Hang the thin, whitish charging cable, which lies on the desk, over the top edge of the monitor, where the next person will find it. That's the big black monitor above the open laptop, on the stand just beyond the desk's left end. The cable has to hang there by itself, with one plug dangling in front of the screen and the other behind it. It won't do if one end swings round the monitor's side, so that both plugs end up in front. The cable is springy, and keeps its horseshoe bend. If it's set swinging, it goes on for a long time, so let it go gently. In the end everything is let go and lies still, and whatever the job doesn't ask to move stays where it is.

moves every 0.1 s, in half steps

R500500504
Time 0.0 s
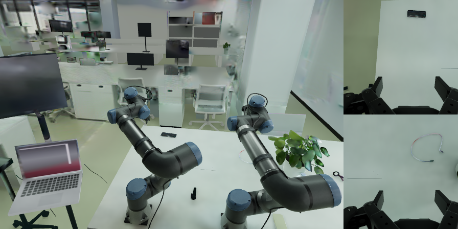C526 R619674539507589545599498487087 L448670566506587549599501486088

R500500520498504502500
R501502542494508503500
R502504568493512505500
R505510590491516505500
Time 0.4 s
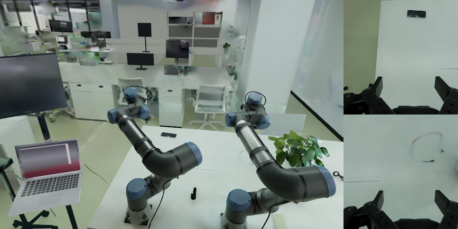C526 R620675547508591542598500482087 L448670566506587549599501486088

R510520612489520507500
R516532629485524508500
R524550644485526510500
R532570655483528510500
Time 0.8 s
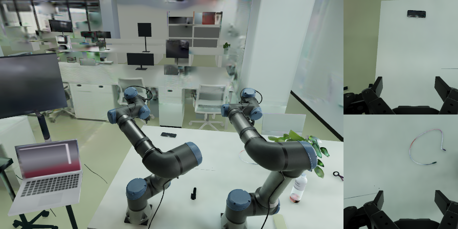C526 R623682570508594532595502468087 L448670566506587549599501486088

R540594662483530510500
R549618663481530510500
R558640660483532510500
R565660649483532510500
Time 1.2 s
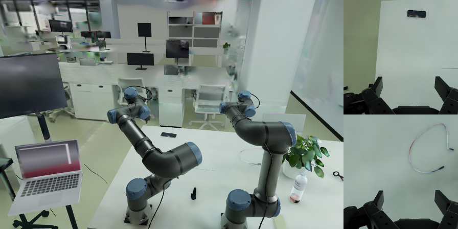C526 R632703599507598520587504450087 L448670566506587549599501486088

R571674636483532510500
R573686620483532510500
R575690603483530510500
R571690584485528508500
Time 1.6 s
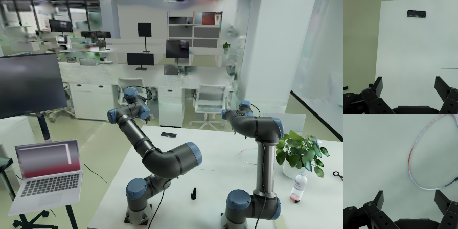C526 R645736620504600508575502434087 L448670566506587549599501486088

R566680564487524508500
R558662545489522507500
R548634532491518505500
R537602522492514503500
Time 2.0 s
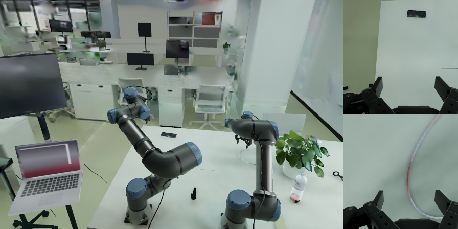C526 R655764628501600501566500425087 L448670566506587549599501486088

R522564511496508502500
R511530505
R502508502
hold
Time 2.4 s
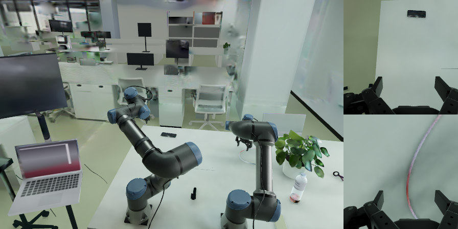C526 R657770629500600500564500423087 L448670566506587549599501486088

hold
hold
R500502502500500500460
R500504502500500500460
R500506500500500500460
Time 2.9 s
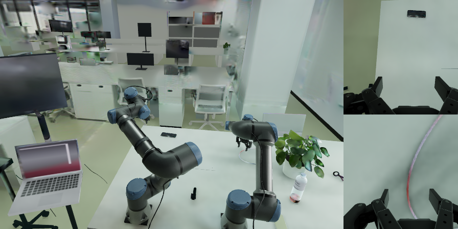C526 R657770629500600500564500423064 L448670566506587549599501486088

R500506500500500500460
R500506500500500500460
R500506500500500500471
R498506500500500500485
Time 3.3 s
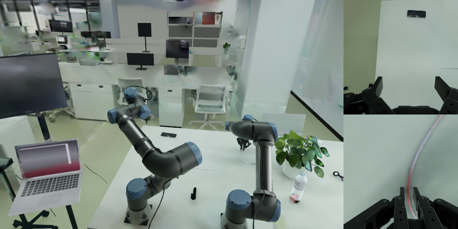C526 R657771629500600500564500423017 L448670566506587549599501486088

R498506500
R498508498
R498506498
R498506498
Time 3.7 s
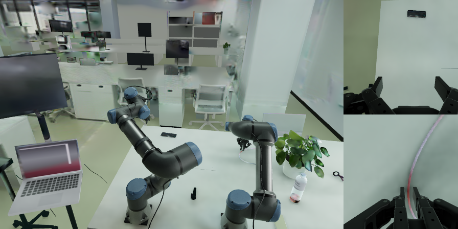C526 R657772629500600500564500423017 L448670566506587549599501486088

R498508498
R498508498
R498506500
R498506498
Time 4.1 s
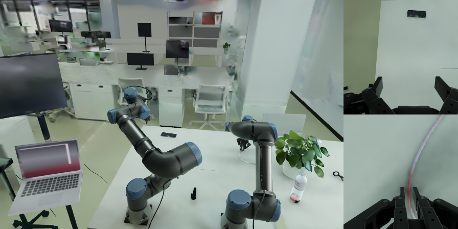C526 R657773629500600500564500423017 L448670566506587549599501486088

R500506500
R500504500
R500506500
hold
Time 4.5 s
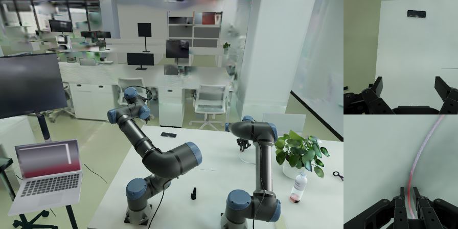C526 R657773629500600500564500423017 L448670566506587549599501486088

R498504498
hold
R498504498
hold
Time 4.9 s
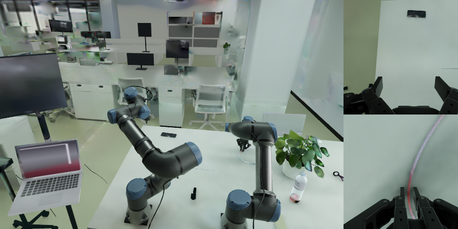C526 R657774629500600500564500423017 L448670566506587549599501486088

hold
R500504500
R500504500
R500504500
hold
R500502500
R500500500
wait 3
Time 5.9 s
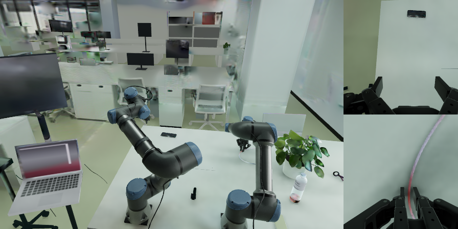C526 R657774629500600500564500423017 L448670566506587549599501486088

R500500500500500500483
R500500500500500500483
R500500500500500500483
hold
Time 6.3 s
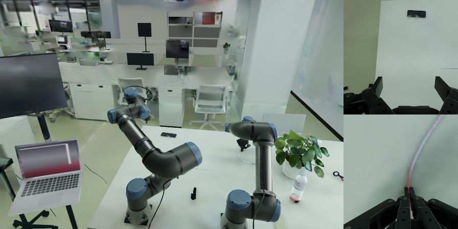C526 R657774629500600500564500423003 L448670566506587549599501486088

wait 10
R500490500
R500482500
R490476497
R481474496502504500496
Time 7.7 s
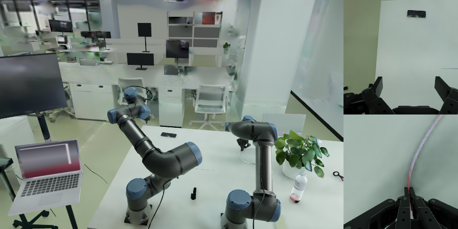C526 R656772629500600500564500423003 L448670566506587549599501486087

R475478493
R473484493500506500496
R471488494
R469490492500506500496
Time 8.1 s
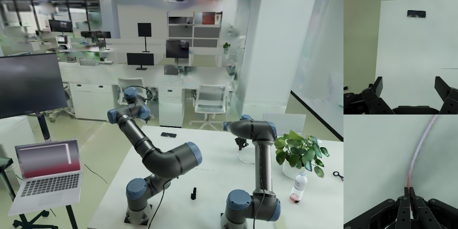C526 R651770627500600499562500421003 L448670566506587549599501486087

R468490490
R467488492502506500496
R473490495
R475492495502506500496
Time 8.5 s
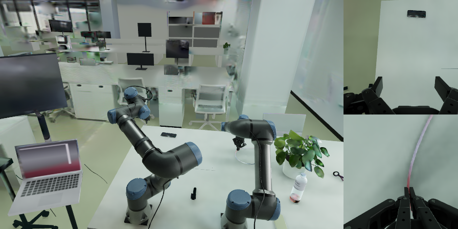C526 R646769626500600500559500420003 L448670566506587549599501486087

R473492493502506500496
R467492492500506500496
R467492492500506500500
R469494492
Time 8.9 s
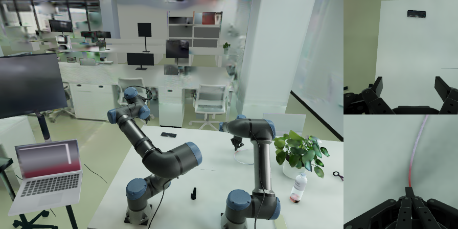C526 R640769624500600499556500417000 L448670566506587549599501486087

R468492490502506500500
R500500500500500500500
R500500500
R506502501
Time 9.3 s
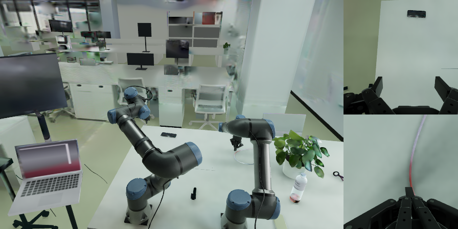C526 R639769624500600499556499417000 L448670566506587549599501486087

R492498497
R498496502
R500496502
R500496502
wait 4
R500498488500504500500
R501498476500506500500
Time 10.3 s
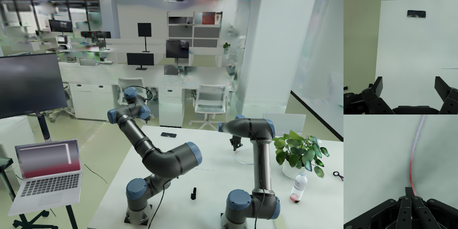C526 R638769623500600499555500417000 L448670566506587549599501486087

R500500470500508500500
R502502469500506500500
R502502469502508500500
R502500466502508500500
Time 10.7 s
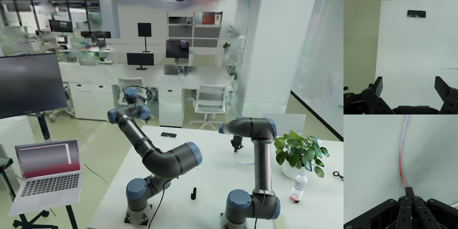C526 R638769617500600500551500414000 L448670566506587549599501486087

R502500466500508500500
R502500468500508500500
R503502473500506500500
R501502476500506500500
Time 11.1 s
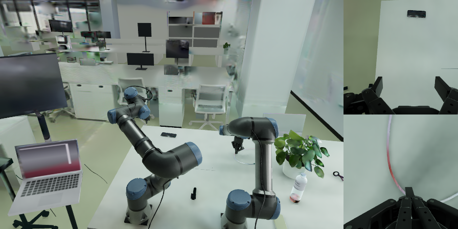C526 R638769612500600500547500412000 L448670566506587549599501486087

R501504478500506500500
R501504476500506500500
R501506478500506498500
R501504480
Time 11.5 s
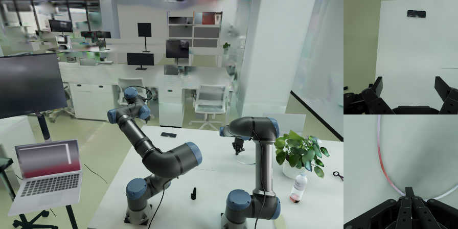C526 R639769608500600500544500410000 L448670566506587549599501486087

R502504482500504500500
R500504484
R500504486500504500500
R500504488
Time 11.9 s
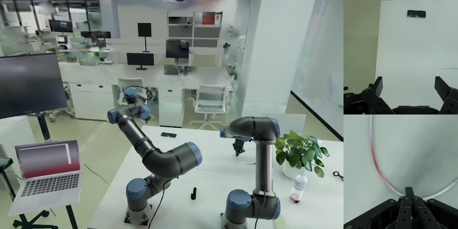C526 R639770606500600500543500410000 L448670566506587549599501486087

R501502492
R501504492
R501506492500502500500
R501506490
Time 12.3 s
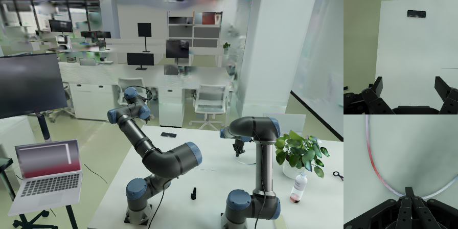C526 R639770604500600500542500409000 L448670566506587549599501486087

R501506492
R501504492
R501506494500502500500
R501504494
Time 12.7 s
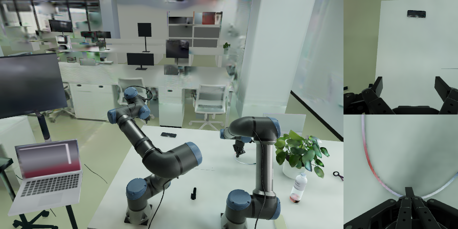C526 R639771603500600501541500409000 L448670566506587549599501486087

R501504494
R501504492
R499506494500502500500
R500504496
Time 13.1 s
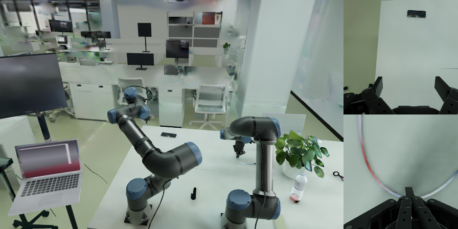C526 R639771602500600501540501409000 L448670566506587549599501486087

R500506498
R500506498
R500508498
R500510496
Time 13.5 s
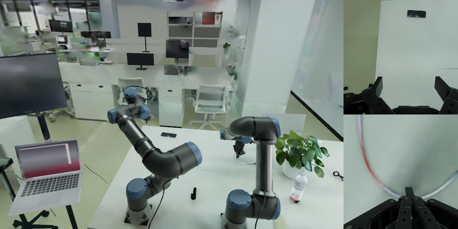C526 R639772602500600501540501408000 L448670566506587549599501486087

R500512496
R500508498
R500506498
R500504498
R500504498
R500504498
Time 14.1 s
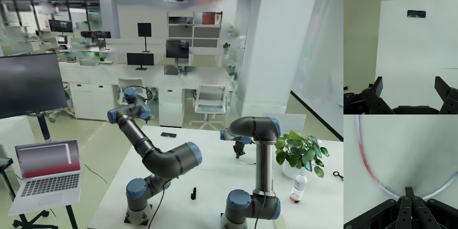C526 R639773602500600501540501408000 L448670566506587549599501486087

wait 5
R498502500
R492504499
R488504500
R480504499500502500500
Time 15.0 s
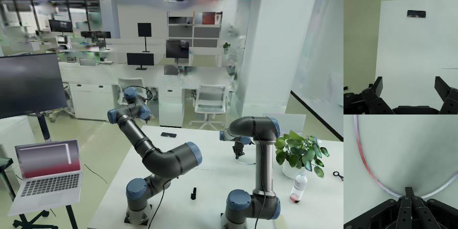C526 R637774602500600500540500408000 L448670566506587549599501486087

R474500499
R476498499
R473498497500502500500
R473498497
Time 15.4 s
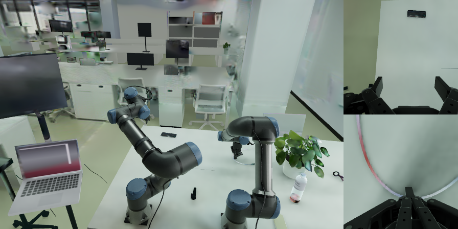C526 R633774601500600500539500408000 L448670566506587549599501486087

R465498496500504500500
R465498496
R477498497
R477496497502502500500
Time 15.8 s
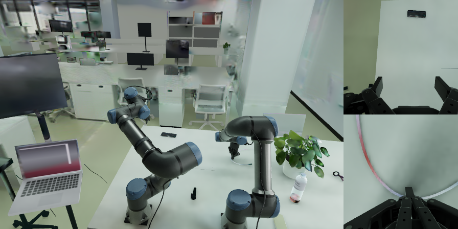C526 R628774601501600500537500407000 L448670566506587549599501486087

R475496497
R465496496502504500500
R468498498
R466498498
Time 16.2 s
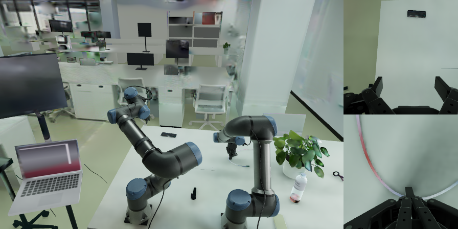C526 R623774600501600501535500406000 L448670566506587549599501486087

R474498499500502502500
R473496497
R471496498
R465496496500502500500
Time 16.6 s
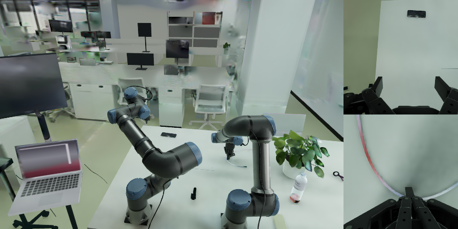C526 R618774599500600500534500406000 L448670566506587549599501486087

R466498498
R468498498500504500500
R468498498
R467496496
